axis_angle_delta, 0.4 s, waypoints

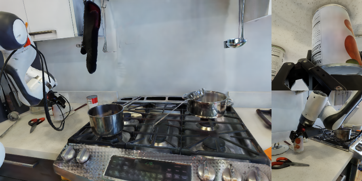R 477 -491 87, 26 -54 -80, 91 42 1, 76. Camera -563 1 428, 61 -75 -26, -79 -61 -8

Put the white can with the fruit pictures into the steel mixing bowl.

position: 10.3 -0.1 7.6; rotation: -0.19 -0.04 0.98 10.0; gripper: 3.5
